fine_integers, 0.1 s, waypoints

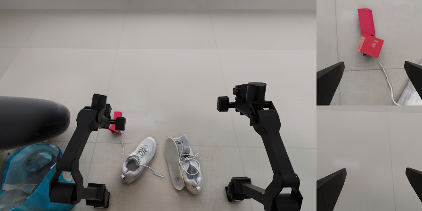R 358 -313 285, 77 0 -64, 0 -100 0, 86. L 320 273 159, 34 -4 -94, -12 -99 0, 85. Camera -87 34 954, 54 -1 -84, -4 -100 -2
35807,-31301,28498,28447,69,13286,8600,32019,27309,15852,30712,-1839,5417,8548

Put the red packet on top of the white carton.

done
